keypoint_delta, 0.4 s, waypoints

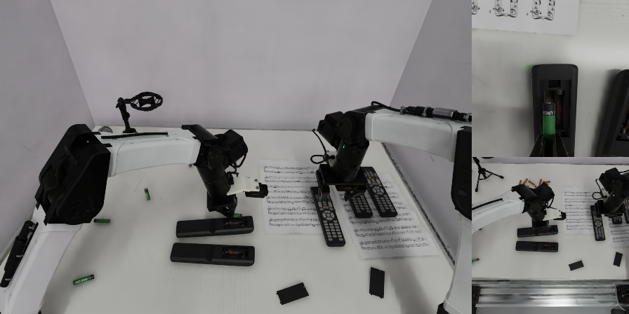R 268 576 515, 1 100 5, -100 1 -3, 62. L -7 610 487, 26 97 0, 7 -2 -100, 9. Camera 670, 1 65 76, 100 -2 0

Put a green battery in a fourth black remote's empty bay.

R500500500496500500505500500 L503521503496500504498501486
